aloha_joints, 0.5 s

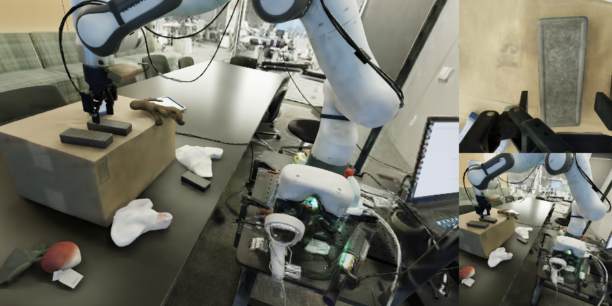R joints 17 39 -10 -82 7 124 -5, 723 125 305, 4 1 -100, -19 98 0, 74. Camera 175 671 644, 17 -84 -52, -95 -29 14
[0.302, 0.680, -0.172, -1.435, 0.117, 2.166, -0.084, 0.83]

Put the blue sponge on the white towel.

[0.401, 0.641, -0.322, -1.477, 0.075, 2.300, 0.330, 1.00]
